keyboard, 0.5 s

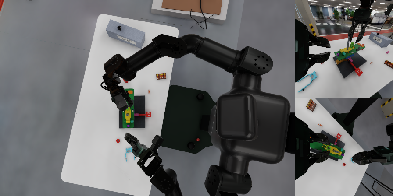R -112 1028 54, 23 87 -45, -89 0 -46, 27. L -106 1025 -106, -56 65 52, 58 75 -31, 17. Camera 1193, 1 99 11, 100 -1 0

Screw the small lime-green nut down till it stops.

R> a1 f1 x4 L> x1
